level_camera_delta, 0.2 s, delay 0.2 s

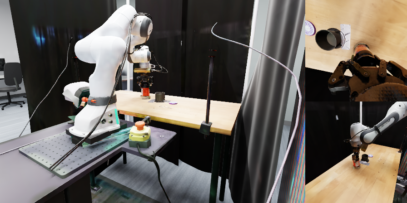R -63 249 1487, 3 100 1, -96 2 27, 72. Camera 339, 0 24 97, 100 0 0

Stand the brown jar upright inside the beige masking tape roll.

R493505498498498504460
